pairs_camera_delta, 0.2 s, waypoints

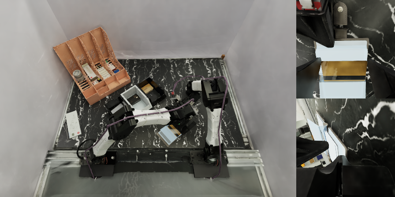R 190 133 1022, -69 69 19, 41 16 90, 0. L 186 160 977, 39 19 90, 63 66 -41, 85. Camera 962, -2 -51 -86

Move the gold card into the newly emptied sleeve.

R: position x=+1 y=+1 z=+5 rotation rx=+1.8 ry=-0.1 rz=-1.0 | L: position x=+0 y=+1 z=+8 rotation rx=-1.1 ry=-1.2 rz=+0.7 grip=-5
